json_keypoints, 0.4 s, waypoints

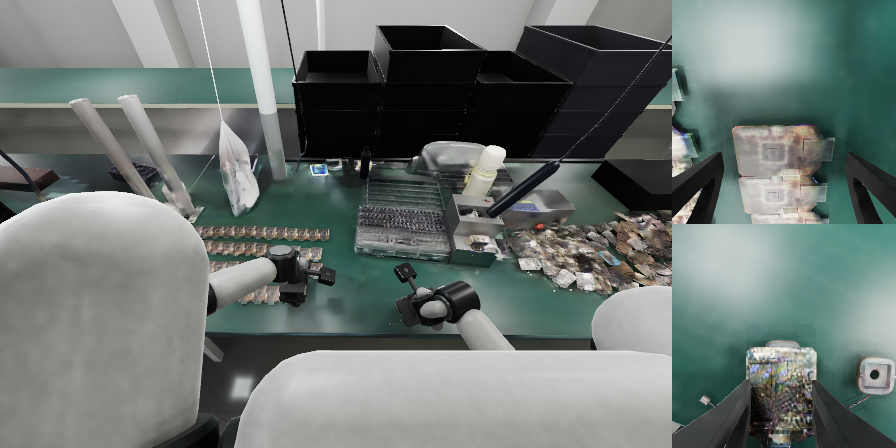R 381 -129 32, 38 13 -92, 37 -93 2, 35. L 437 175 22, -1 1 -100, -100 5 1, 75. Base. Camera 66 61 694, 69 0 -72, 0 -100 0
{"right": {"points": [335.6, -145.2, 142.4, 370.7, -104.0, 31.8, 391.0, -154.9, 32.9]}, "left": {"points": [438.0, 174.1, 142.1, 389.8, 177.0, 22.4, 484.8, 172.6, 21.8]}, "base": [0.0, 0.0, 0.000]}

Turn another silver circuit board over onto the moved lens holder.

{"right": {"points": [340.8, -144.3, 135.9, 376.0, -107.6, 24.9, 392.3, -149.3, 25.3]}, "left": {"points": [436.5, 174.1, 137.9, 387.8, 177.2, 18.3, 483.3, 173.0, 17.5]}}
